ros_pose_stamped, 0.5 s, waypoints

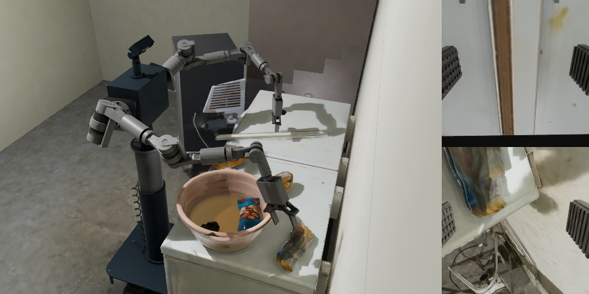R 773 -403 199, 44 -12 -89, 82 -36 45, 79. L 531 484 59, 1 0 -100, 40 -92 0, 79. Camera 903 -1476 1269, -28 78 -56, 94 34 0
right_pose: {position: {x: 0.7730, y: -0.4031, z: 0.1986}, orientation: {x: 0.809, y: 0.540, z: 0.153, w: 0.174}}
right_gripper: {position: 0.0787}
left_pose: {position: {x: 0.5311, y: 0.4842, z: 0.0589}, orientation: {x: -0.979, y: -0.203, z: -0.004, w: 0.001}}
left_gripper: {position: 0.0787}

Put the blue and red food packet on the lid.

right_pose: {position: {x: 0.7673, y: -0.4008, z: 0.2116}, orientation: {x: 0.809, y: 0.540, z: 0.154, w: 0.175}}
right_gripper: {position: 0.0805}
left_pose: {position: {x: 0.5311, y: 0.4840, z: 0.0588}, orientation: {x: -0.979, y: -0.203, z: -0.004, w: 0.001}}
left_gripper: {position: 0.0804}
